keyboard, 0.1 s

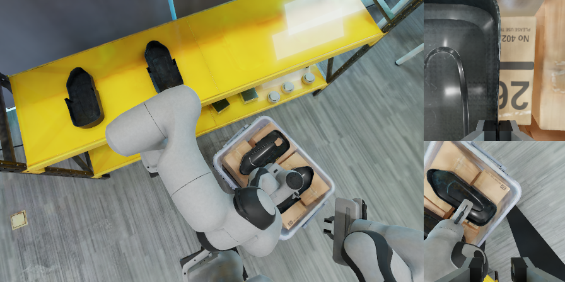R 402 750 -129, -34 94 4, -20 -3 -98, 23. L 344 1081 37, 8 100 3, -65 3 76, 3. Camera 906, 0 97 23, 100 0 0

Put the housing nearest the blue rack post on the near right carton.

R> z3 L> x3
